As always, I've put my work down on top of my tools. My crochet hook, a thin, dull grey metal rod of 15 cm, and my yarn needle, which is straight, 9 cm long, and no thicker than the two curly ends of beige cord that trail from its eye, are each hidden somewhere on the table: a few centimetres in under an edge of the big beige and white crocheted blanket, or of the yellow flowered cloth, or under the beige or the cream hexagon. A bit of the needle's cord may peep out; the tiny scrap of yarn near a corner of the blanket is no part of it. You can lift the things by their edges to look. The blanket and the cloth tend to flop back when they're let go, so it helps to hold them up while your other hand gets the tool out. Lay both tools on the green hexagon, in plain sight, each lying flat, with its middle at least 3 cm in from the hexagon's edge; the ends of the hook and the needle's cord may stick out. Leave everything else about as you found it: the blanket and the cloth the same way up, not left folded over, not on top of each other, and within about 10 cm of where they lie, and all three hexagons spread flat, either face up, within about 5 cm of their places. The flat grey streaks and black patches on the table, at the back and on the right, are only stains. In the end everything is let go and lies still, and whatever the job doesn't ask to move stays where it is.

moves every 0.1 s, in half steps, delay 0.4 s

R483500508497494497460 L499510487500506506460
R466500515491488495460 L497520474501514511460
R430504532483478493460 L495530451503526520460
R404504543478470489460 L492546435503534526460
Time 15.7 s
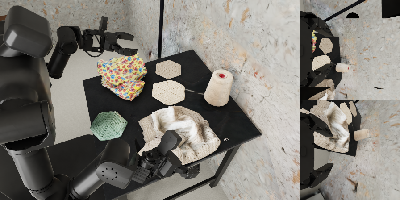C549 R538698358565559548560499420108e422690318 L487669492593528522523500403108e363696456

R385508552474464488460 L494548427504538528460e512474595
R379510552473462486466 L492554427503540532460e524468598
R378512556473462486478 L493552440506538531470
R379516559472462488491e456440414 L497552437504538530484
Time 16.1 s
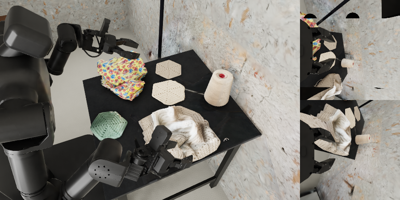C549 R529697362563559550568490427068e415689312 L486675484592539509509502400067e364694463

R390524570472460488500e497442418 L497560432504536528493
R401534577470460487500 L499564439505532526500
R415550592472460490500 L497572432502534528500
R426556604474460488500 L496574434502534528500
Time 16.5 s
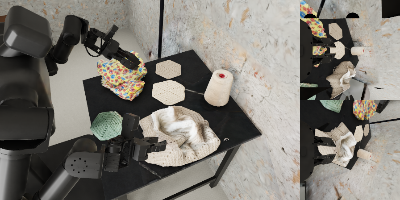C549 R507698372557562554581469450032e402681299 L484686469580558485480503402025e368689481

R445558605475462486500 L499560448502528521500
R452560603476464489500 L500546458503522518500
R468546580482472491500e566530552 L500524479502512509500
R479532558488480492500e535524544 L500506494e507482519
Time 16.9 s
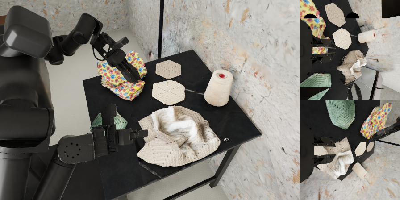C549 R490705388549568554586454480031e410674288 L483700455562573469457498410020e376681493

R487516532495490496500 Le500486515
R495504511 L502500507
hold
hold
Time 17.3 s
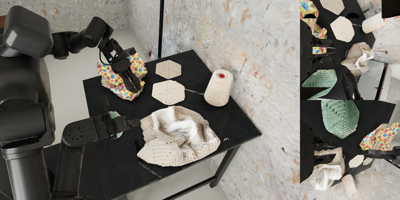C549 R482715405543573553584446506031e428678294 L483708448550578463446494416020e382677497

hold
hold
hold
hold
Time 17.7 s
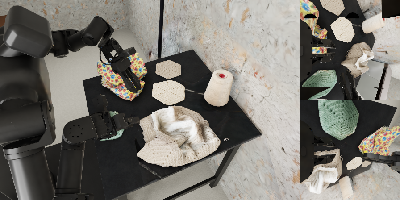C549 R481716407542573554583445509031e429679296 L483708449550578463446495416020e382675499

R516520509499496502500
R530540517499492502500
R537536515
R527528516
R515516515
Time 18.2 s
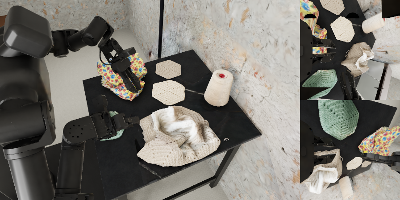C549 R481717408541573554583446510031e429679297 L483708449550578463446495416020e382675499

R510508509
R505506506
R503508505
R501506502498500499469
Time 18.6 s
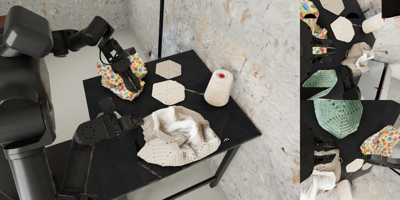C549 R486724411540574555583446512030e430680298 L483708449550578463446495416020e382675499

R500506500498500501469
R498504499499500502478
R500502500500500500490
R500502500500500500490
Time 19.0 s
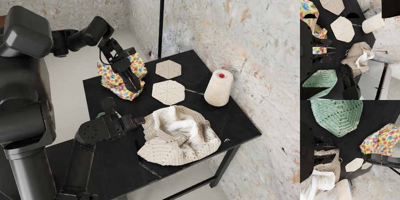C549 R487724412540573555583445512026e431681299 L483708449550578463446495416020e382675499

R500502500500502500490
hold
hold
hold
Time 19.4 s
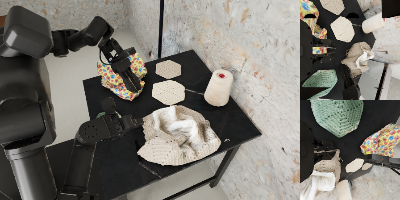C549 R487725412540574555583446512010e431681300 L483708449550578463446495416020e382675499

hold
hold
hold
hold
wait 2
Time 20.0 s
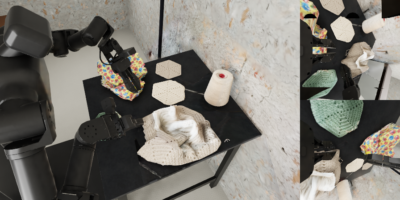C549 R487725413540573555583446512010e431681300 L483708449550578463446495416020e382675499

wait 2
R504480501498500506490
R510460503497500512490
R524420509497500516490
R532394513496498522490
R546376522496500520490
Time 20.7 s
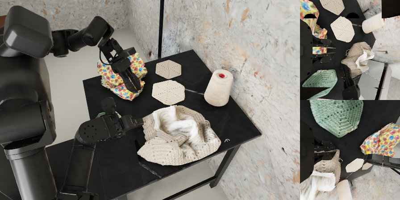C549 R486725412539575554584447512010e432681301 L483708449550578463446495416020e382675499

R553374524497500518490
R559380525497498518490
R566384525496500520490e612418566
R572390525494500521490
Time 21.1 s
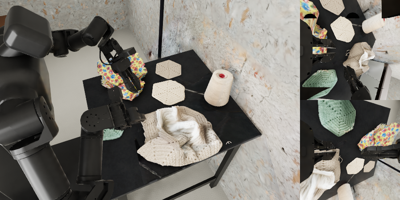C549 R488713412524584549592464515010e446678308 L483708449550578463446495416020e382675499

R574394526494500521490
R563414520496502515490
R547432518497500510490
R522464511e526454510
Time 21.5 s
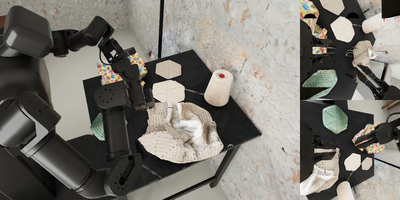C549 R497694415507589545597484517010e469666321 L483708449550578463446495416020e382675499

R508480507e513472498
R500490500
R498492501
R498492501
